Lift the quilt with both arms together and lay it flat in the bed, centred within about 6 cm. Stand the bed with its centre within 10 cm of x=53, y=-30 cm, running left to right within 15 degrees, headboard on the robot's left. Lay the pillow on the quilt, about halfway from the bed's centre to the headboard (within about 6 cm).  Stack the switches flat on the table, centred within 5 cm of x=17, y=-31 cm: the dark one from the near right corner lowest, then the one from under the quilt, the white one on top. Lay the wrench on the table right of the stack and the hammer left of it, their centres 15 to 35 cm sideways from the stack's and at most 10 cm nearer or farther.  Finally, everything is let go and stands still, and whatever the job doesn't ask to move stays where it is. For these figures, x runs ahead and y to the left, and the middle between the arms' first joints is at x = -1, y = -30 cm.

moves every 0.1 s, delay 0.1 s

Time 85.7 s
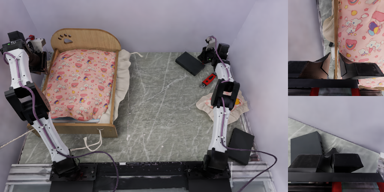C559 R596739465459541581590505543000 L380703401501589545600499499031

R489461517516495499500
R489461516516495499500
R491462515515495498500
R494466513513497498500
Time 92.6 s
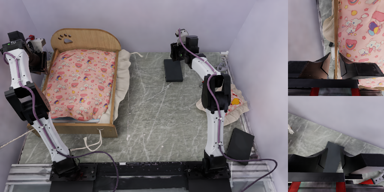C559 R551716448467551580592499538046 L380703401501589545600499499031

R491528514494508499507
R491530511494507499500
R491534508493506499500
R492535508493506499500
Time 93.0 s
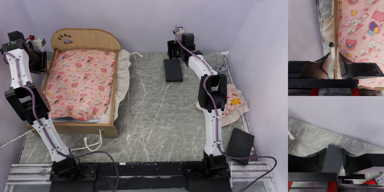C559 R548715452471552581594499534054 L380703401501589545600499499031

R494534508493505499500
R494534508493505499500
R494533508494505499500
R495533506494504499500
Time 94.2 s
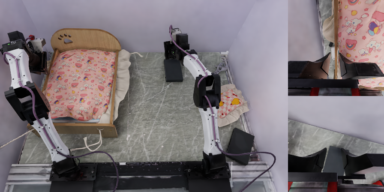C559 R545723454477557579596500528054 L380703401501589545600499499031

R499498502
R499491502
R500492501
R500493501
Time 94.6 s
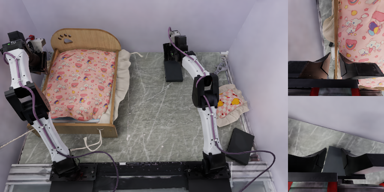C559 R545726455477558578596500528054 L380703401501589545600499499031

R500494500
R500494500
R500495500
R500495500
R500495500
R500495500
R507501512504507501500
R515507524508513501500
R515508525508514501500
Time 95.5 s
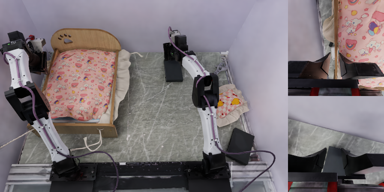C559 R545725455478558578596500527054 L380703401501589545600499499031

R518521531508517501500
R521538531506519501500
R519551524500515501500
R515559513494511500500
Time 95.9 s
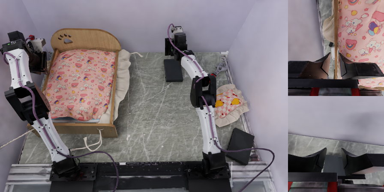C559 R549723465490548587599499512054 L380703401501589545600499499031

R510558502491506499500
R507555494490504499500
R507551490491503499500 L500514495
R507549490492502499500 L501529490
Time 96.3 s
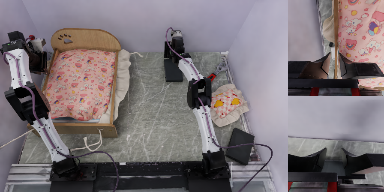C559 R550733467494550586600500507054 L380703401501589545600499499031

R507552489491502499500 L502538486
R506543484489501498500 L500530494503501502500
R505534479487500498500 L497518504507501503500
R505530472484499498500 L495504509508501504500
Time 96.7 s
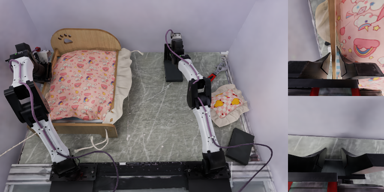C559 R550737466494553585600500507054 L382718396503592539600497499031

R505524467482498498500 L497497508507500503500
R505521459478497497500 L499496506505500502469
R504519455476496497500 L501497504503500501469
R504516450474495497500 L501497502502500501481
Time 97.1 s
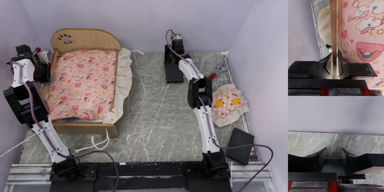C559 R551738461495559580600500506054 L381719397502590544600498499016

R504514447473494497500 L500497501502500501488
R504511441472493496500 L499497501502500501488
R505510437471493496500 L499497501502500501488
R506510433471493496500 L501495501
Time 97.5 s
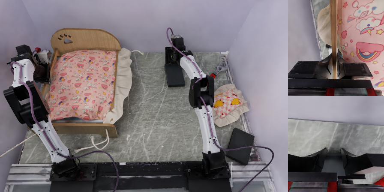C559 R551737451494572569600500509054 L381719397502590544600498499013

R507511430471493496500 L503493501
R507513439475494496500 L503492501
R507514438478494497500 L505490500
R507515436480494497500 L508488500
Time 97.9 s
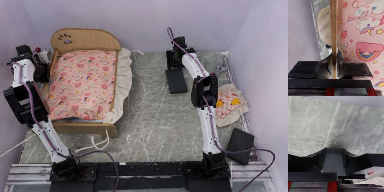C559 R553735439494583555599499512054 L381719397502590544600498499013

R507515437481494497500 L509487500
R507512439485494498500 L514487499
R506510442489495499500 L518486499
R505509445491495500500 L520486499
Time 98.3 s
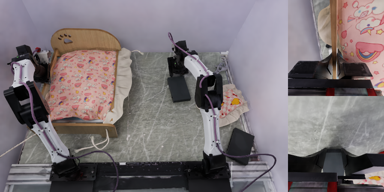C559 R555737424495590544599499515054 L381718397500590544600500500013

R505507447494496500500 L526486499
R505505451497496501500 L532486499
R504506454497496501500 L534486499
R506505452497497501500 L538486500
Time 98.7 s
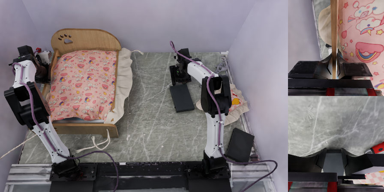C559 R557737409494591540599499517054 L382718396498590544600501502013

R506506453497497501500 L541486501501503498490
R506508454497497501500 L540486502502504498490
R507508450496498500500 L542486502502504497490
R508509450496499500500 L543486503502504497490
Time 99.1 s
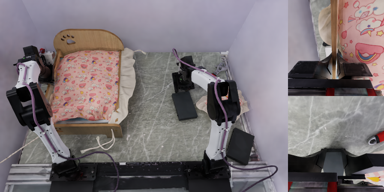C559 R560736397494591541599499517054 L387718396496590543600502503013

R508510451496499500500 L541485503503505497490
R509511448495500500500 L541485503503505497490
R510511447495501500500 L542486503503505497490
R510512449495501500500 L540485504503505497490
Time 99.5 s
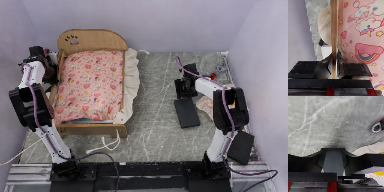C559 R562736386494590543599499517054 L392718395496590543600503504013

R510512446494502500500 L542485504503505497490
R511513445494503500500 L543485504503505497490
R510513452494503500500 L540485504503505497490
R510514449493504500500 L542485503504505497490
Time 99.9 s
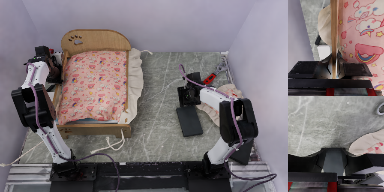C559 R564735373493589544599500516054 L398718395496591542600503504013

R511515449493505499500 L544485503504505497490
R510516456492504499500 L547485503504505497490
R508517465491503498500 L549485504504505497490
R502502476491502498510 L547485504504506497490
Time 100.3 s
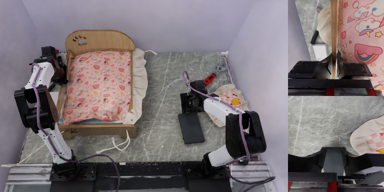C559 R566734365493589546599501512054 L404718394495591542600503504013

R498490479491501498510 L544486504504505497490
R497480480491501498507 L539486503504505497490
R497477486493501498500 L533486504504505497490
R498481486494502498510 L529486504504505497490
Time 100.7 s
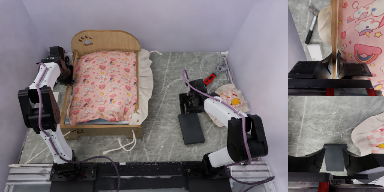C559 R564729363493590544599501513064 L411718394496591542600503504013

R498489481493502497510 L526486504504505497490
R499494479492502497507 L526486504504505497490
R499494482493501497500 L526485504504505497490
R501494486494502498500 L526485504504505498490
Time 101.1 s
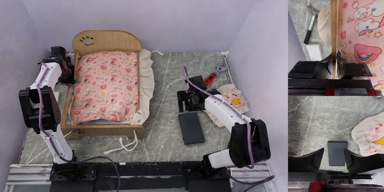C559 R561723361493590543599501513073 L412718394496591542600503504013

R502496487495502498500 L526486504504505498490
R502497487495502498500 L526486504504505498490
R501497488495501497500 L525485504504505497490
R500496489495501497500 L524485504504505497490
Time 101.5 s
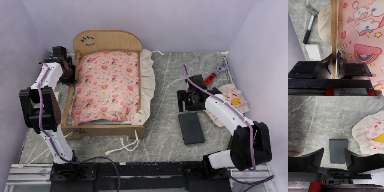C559 R561720359493590543599502512073 L413718394496591542600503504013

R501498491495501497500 L524485504504505497490
R503502491495501498500 L523485504504505497490
R505504491495501498500 L523485504504505497490
R505506491496501498500 L523486504504505497490
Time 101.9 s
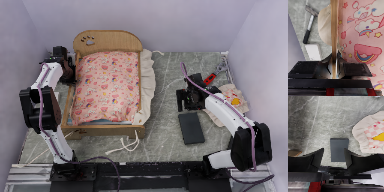C559 R559718359494590542599501512073 L413718394496591542600503504013

R505505492496501498500 L523485504504505497490
R504505493496501498500 L522486504504505498490
R504506493496501498500 L516486503504504498490
R504505495497501498500 L508486503504503498490
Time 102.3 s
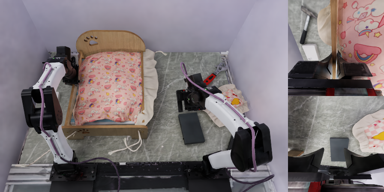C559 R560718358494591541599501512073 L418718394498591542600502502013

R503505497 L499487503504502499490
R502504498 L493488503504501500490
R501504498 L493488503504501500490
R500504498 L493489503504501500490
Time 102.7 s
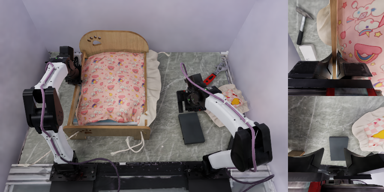C559 R560718357495592540599500512073 L421718394499591542600500501013

R500504499 L493490503504501500490
R500503499 L495492504503501501490
R500503499 L495496504
R500503499 L495498504
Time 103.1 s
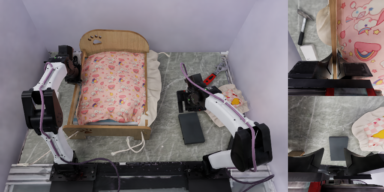C559 R560718357496592540599500511073 L422715394501590543600500499013

R500503499 L495498505
R500502499 L496499505
R500502499 L496498505
L497498505
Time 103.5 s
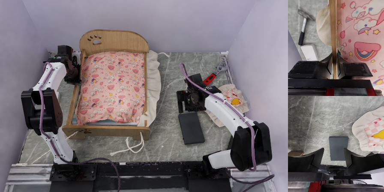C559 R561718357496592539599500511073 L421715394501590543600500498013

L497499505
L497499504
L497499504
L497498504
L497499504
L497499504
L498499504
L498499504
L498499504
R489489488502495501486 L498499504
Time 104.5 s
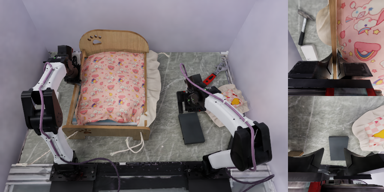C559 R561719357496592539599500511073 L421715394501590543600500498013

R479478475504491502486 L498499504
R473474464506489503476 L498499504
R474472459506489503485 L498499504
R479477459505492503490 L498499504
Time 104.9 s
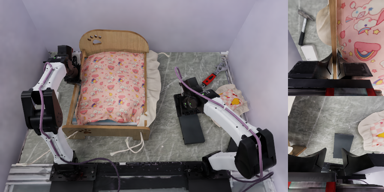C559 R553715351490590542598501522051 L421715394501590544600500498013

R481483459503493501485 L498499503
R482486459502493501486 L499499502
R482485460503494501490 L499499502
R482485461504494501485
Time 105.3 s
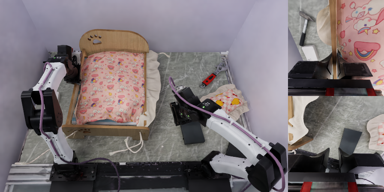C559 R544709339482588545594502534032 L421715395501590544600500498013

R482485462504495501485
R483485465504496501490
R480486469505496501489 L500502499
R476485473506496502489 L500502499
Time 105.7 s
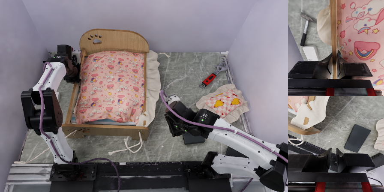C559 R536706326476586545589502545016 L421715395500589545600501497013

R476484481507497503493 L500502499
R470485488506498504496 L500502499
R465489492506499504500 L501502499
R466491496505500504500 L501502499
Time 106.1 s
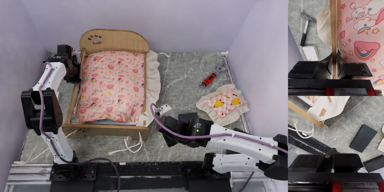C559 R528705317472585545585500553000 L421715395500589545600501497013

R459493500506499505500 L501502499
R454494505506499507500 L500502499
R452494507506499507500
R449496509506498508500
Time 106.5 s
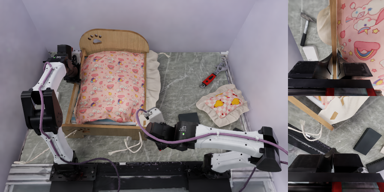C559 R519708315472584546583497556000 L421715395500589545600501497013

R447496510505497508500
R445497512505497509500
R443498512506496508500
R443498511506495508500
